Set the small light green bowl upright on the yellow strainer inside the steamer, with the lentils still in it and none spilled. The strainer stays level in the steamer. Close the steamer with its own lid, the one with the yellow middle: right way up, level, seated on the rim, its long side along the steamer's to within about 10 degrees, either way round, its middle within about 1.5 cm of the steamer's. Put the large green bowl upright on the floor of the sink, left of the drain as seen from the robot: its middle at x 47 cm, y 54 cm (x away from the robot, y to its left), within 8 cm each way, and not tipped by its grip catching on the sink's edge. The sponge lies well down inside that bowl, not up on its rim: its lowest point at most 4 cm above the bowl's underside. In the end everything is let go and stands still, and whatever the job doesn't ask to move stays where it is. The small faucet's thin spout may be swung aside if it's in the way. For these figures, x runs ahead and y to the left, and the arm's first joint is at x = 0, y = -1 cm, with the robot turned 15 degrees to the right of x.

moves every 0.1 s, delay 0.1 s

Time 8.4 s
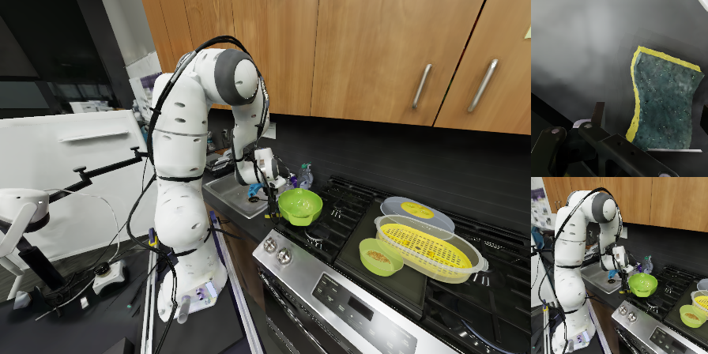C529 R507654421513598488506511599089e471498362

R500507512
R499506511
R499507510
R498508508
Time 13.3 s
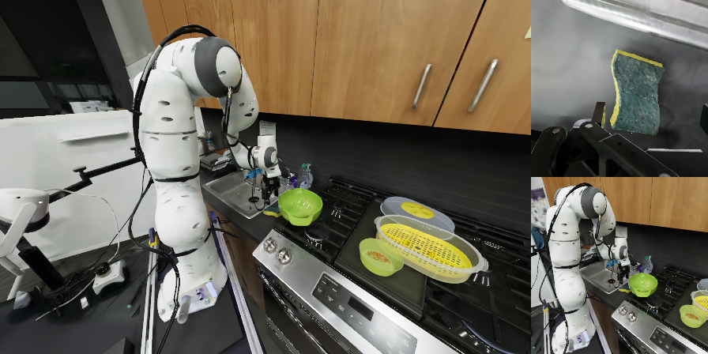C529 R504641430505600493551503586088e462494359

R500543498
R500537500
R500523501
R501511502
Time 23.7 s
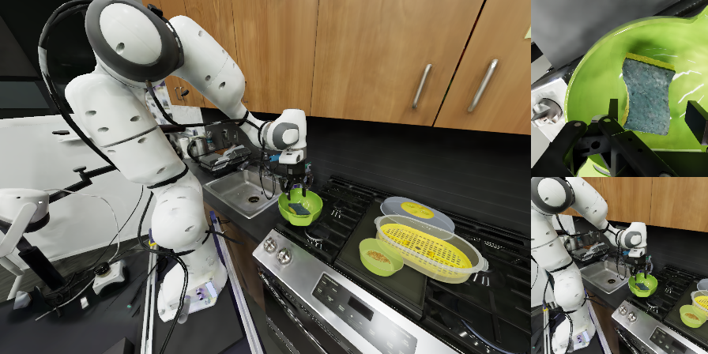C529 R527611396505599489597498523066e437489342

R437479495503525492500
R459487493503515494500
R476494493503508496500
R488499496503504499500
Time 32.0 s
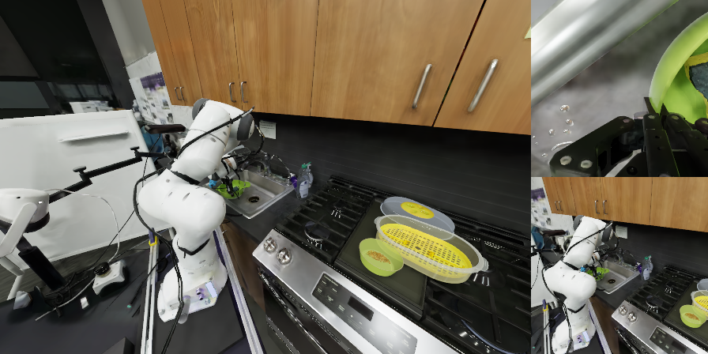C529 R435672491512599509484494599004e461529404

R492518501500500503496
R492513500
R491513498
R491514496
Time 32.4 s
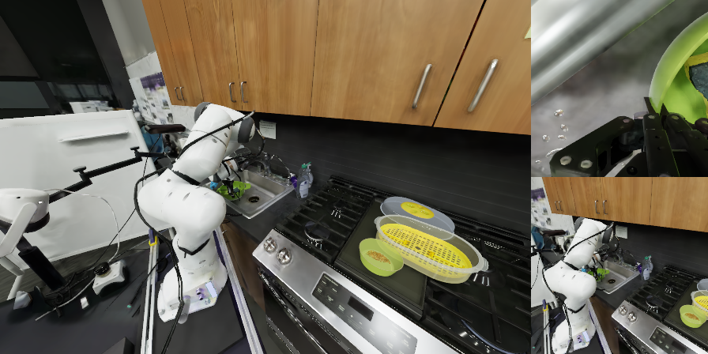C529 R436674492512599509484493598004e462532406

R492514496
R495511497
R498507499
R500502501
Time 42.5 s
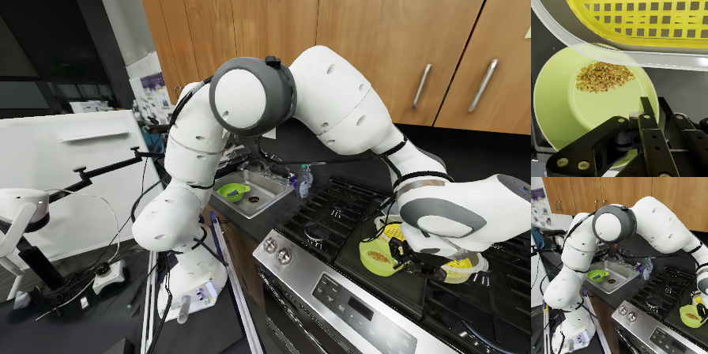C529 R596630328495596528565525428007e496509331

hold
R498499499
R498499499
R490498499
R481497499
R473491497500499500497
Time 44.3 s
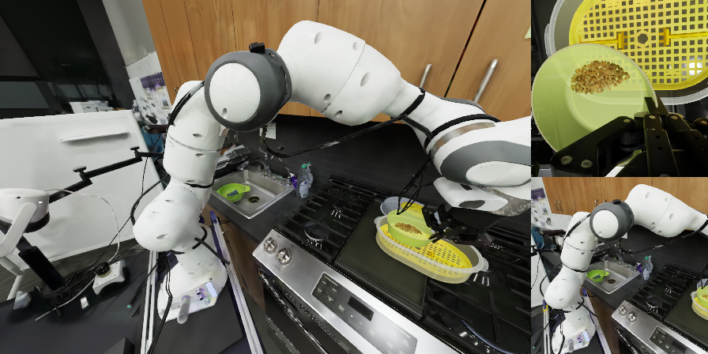C529 R615602331505596529557521420003e496509333

R554510507496512501497
R535507500496508502497
R520503496497505502497
R509500494497503502497
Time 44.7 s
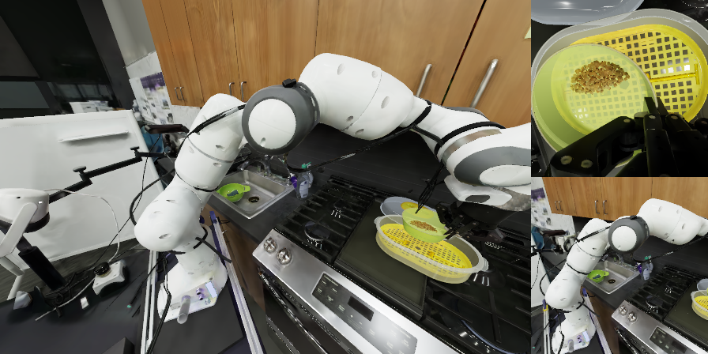C529 R629605335509596526549519415003e505519334

R504499494497503503497
R502499495498502503497
R502500496498502503497
R503501496497502502497
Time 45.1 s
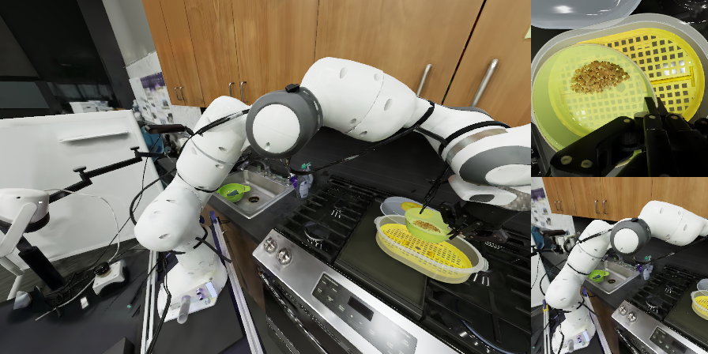C529 R630604335509596526548519414003e507521334

R502503497
R501503498
hold
hold
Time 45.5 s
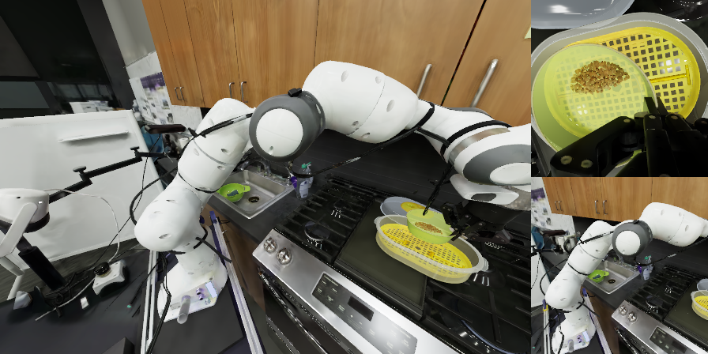C529 R631605334508597524546518413003e508522334

hold
R499498500
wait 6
R499507500
R499515500
R499524500
R500531500
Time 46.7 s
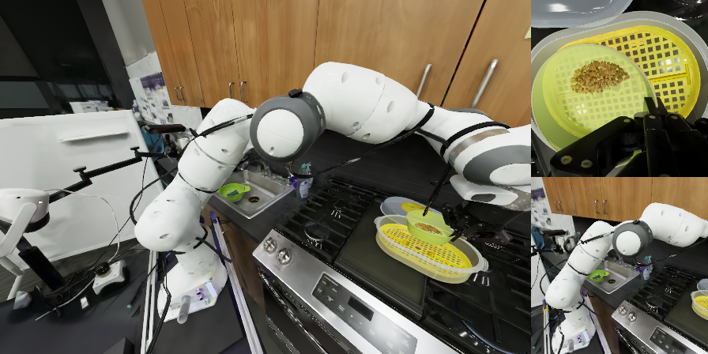C529 R630606334507597523546518413003e508523334

R502535501500500500497
R503536501
R504534501
R504531501
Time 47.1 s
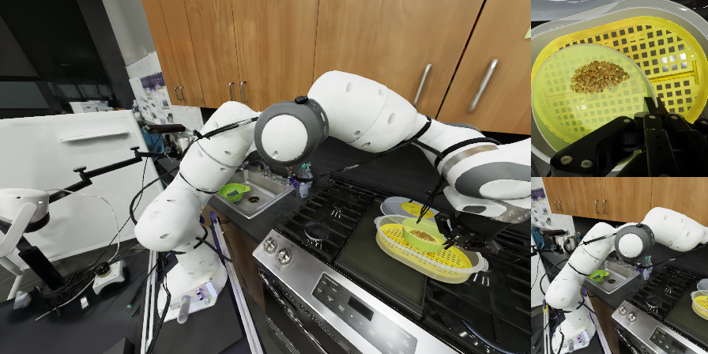C529 R630615334505597523545518413003e510525335

R504521501
R503512502
R503505502
R503502502502498498497
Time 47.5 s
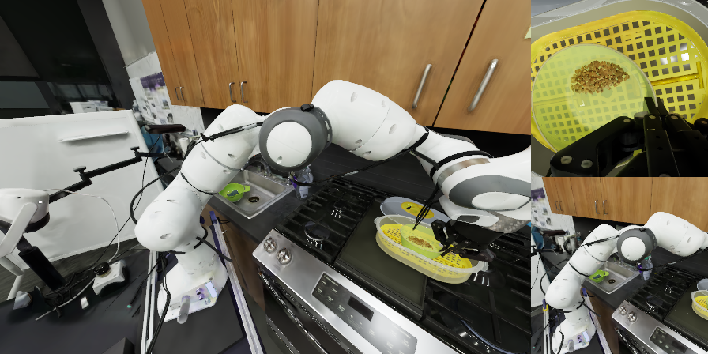C529 R630621333505597522544517412003e511527335

R503502502502498498497
R503502502502498498497
R503502502
R502502503
R501503503
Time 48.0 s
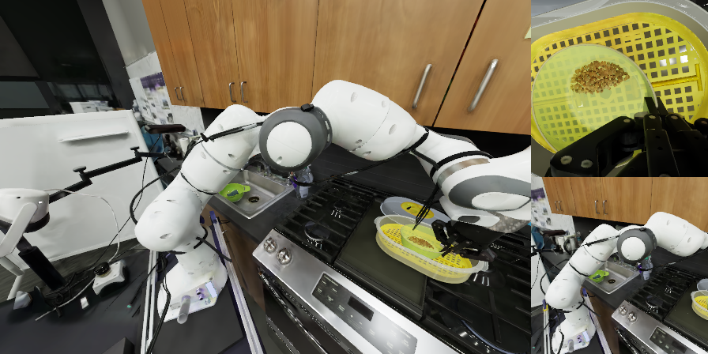C529 R630621333506597522546517413003e511527335

R500502502
hold
hold
hold
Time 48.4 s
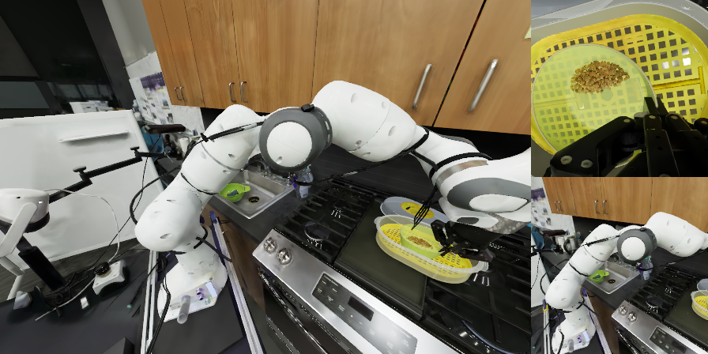C529 R631621334506597523546518413003e511527335

hold
hold
hold
hold
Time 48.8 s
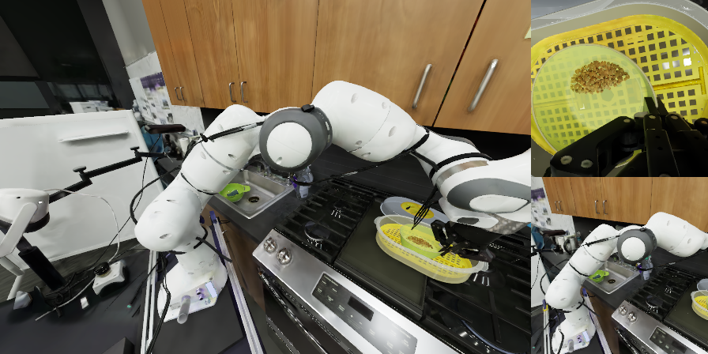C529 R631621334506597524546518413003e511527335

hold
hold
hold
R500499500500500500540
R500499500500500500540
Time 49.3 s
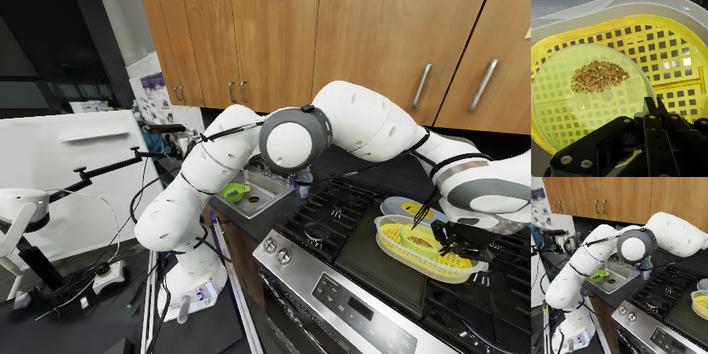C529 R631621334506597524546518413003e511527334

R500499500500500500540
R500499499500500500529
R499487496500500500516
R498476493
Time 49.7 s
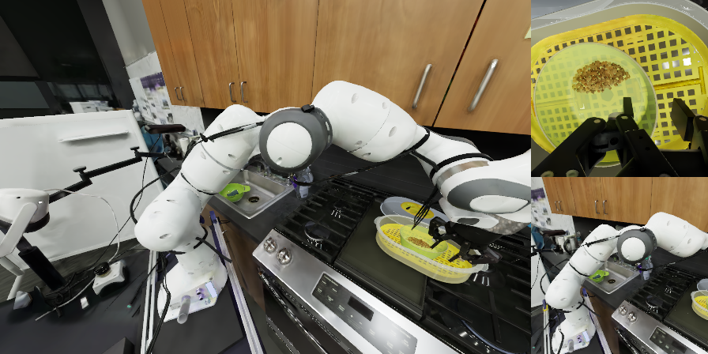C529 R631621334506597524546518413044e511527334

R497464492
R495456492500500500500
R499467509501500496500
R504482526501500492500
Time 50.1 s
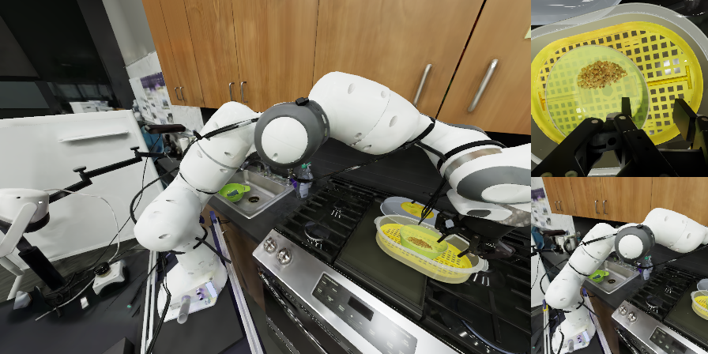C529 R632612332509597525546518413045e509524334

R510495551502501484500
R513503571503502477500
R512506584503503473500
R508505588502504472500
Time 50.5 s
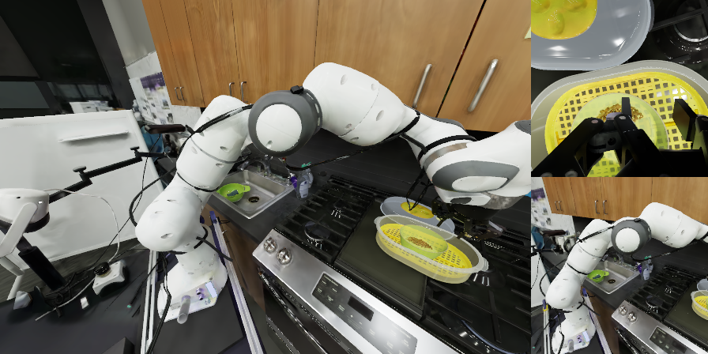C529 R640608347528592529548512413045e506520338

R505504583501504476500
R505503576500504481500
R504502558500502487500
R506500542500502492500
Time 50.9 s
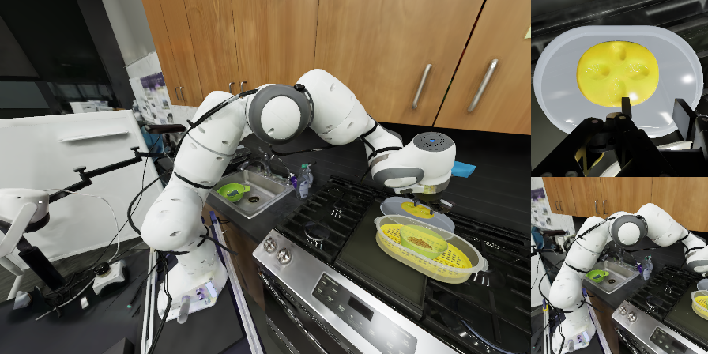C529 R644609374552580529547502412045e503517347

R506501521500502496500
R505502507
R505502500
R504502499
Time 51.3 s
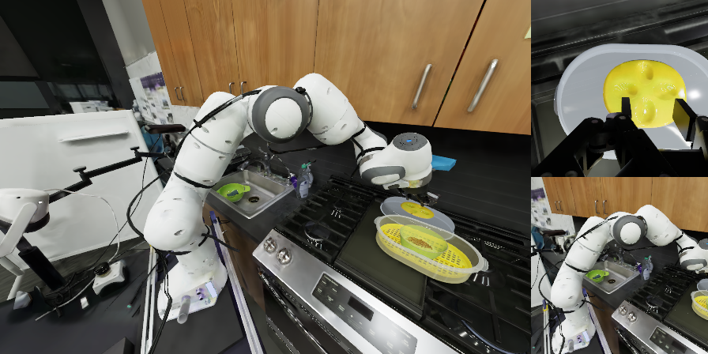C529 R644609382557577529547499412045e502517351

R504502500
R504502500
R504502501
R504502502
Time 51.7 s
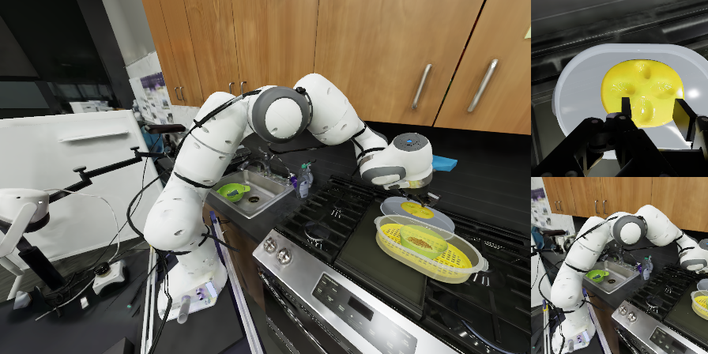C529 R644609381557577529546499411045e503518351

R503501503
R502500503
hold
hold
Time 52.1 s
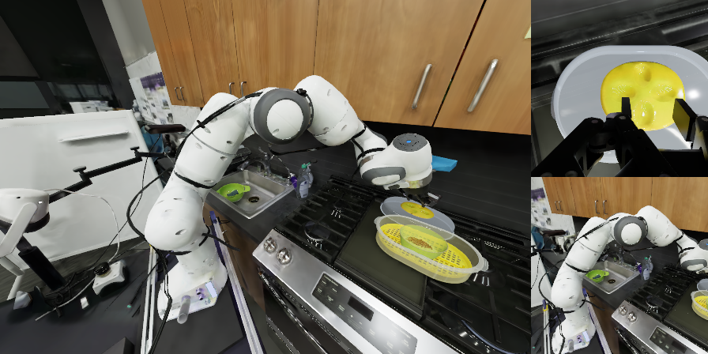C529 R645610382557577528545499411045e503518351

hold
hold
hold
hold
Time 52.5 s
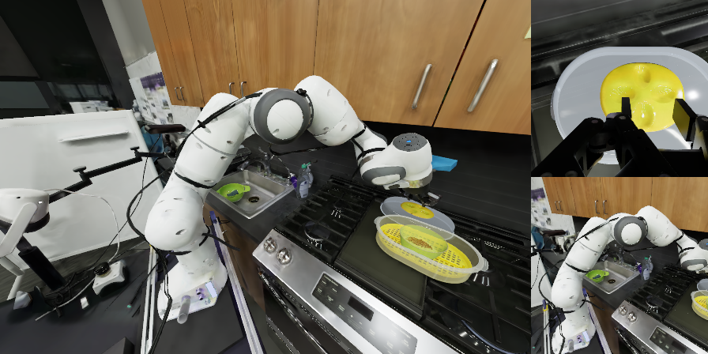C529 R646609382557577528545499411045e503519352

hold
R505507503
R512513506500501499500
R521522511
R528528514500501498500
R525530512
R521530508
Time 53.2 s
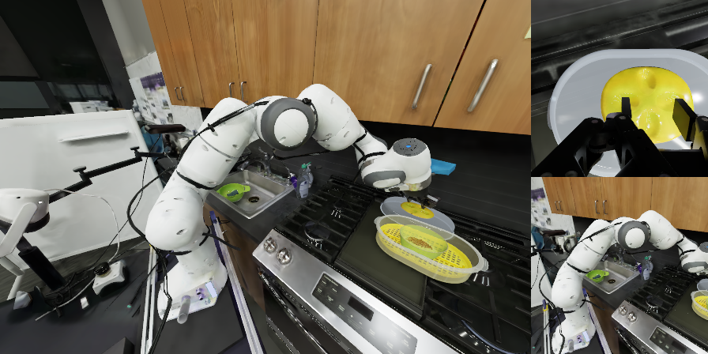C529 R649615385558577528544500410045e507524353

R514520503
R509509501
R506500500
hold
